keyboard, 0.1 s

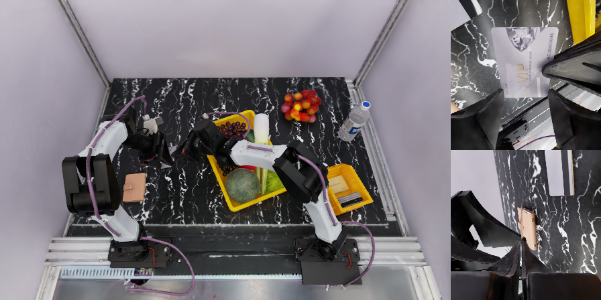R -185 849 481, -78 51 35, 53 85 -6, 0. L -222 858 448, 55 83 11, 83 -54 -11, 53. Camera 963, -1 86 50, 100 1 0

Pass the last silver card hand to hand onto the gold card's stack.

R> z15 L> a1 f1 x6
